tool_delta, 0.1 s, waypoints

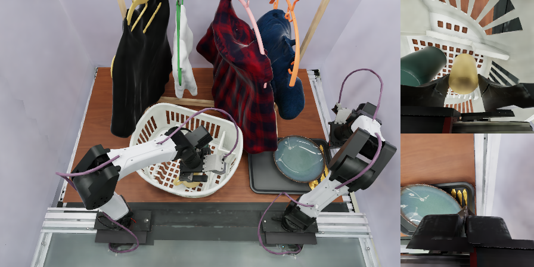R 544 904 444, 2 94 33, 100 1 -9, 0. L -20 877 320, 33 94 -5, -11 -1 -99, 71. Camera 965, 1 88 48, 100 -1 0

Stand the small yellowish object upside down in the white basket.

R501500509500501500500 L500500500501500501516
